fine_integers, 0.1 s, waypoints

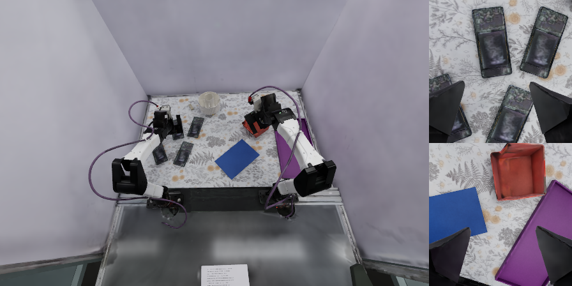R 329 -225 219, 60 16 -78, 45 -88 17, 93. L 389 265 131, 74 0 -68, 5 -100 5, 93. Camera -179 -20 952, 49 4 -87, -3 -100 -6
32911,-22480,21853,28567,7830,10293,9284,38918,26497,13087,28521,1079,12509,9320

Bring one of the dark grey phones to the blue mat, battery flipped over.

32911,-22480,21854,28567,7830,10293,9284,43083,26814,7265,28832,2761,14435,9320
